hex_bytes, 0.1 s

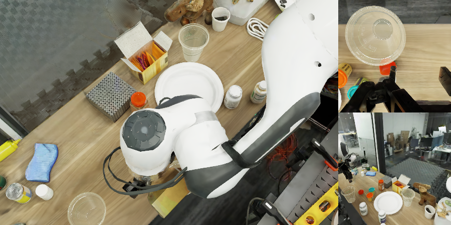R -44 839 196, 0 100 0, -71 -1 -70, 58. Camera 989, 0 91 41, 100 0 0

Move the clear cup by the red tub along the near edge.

8247B880180080080048B
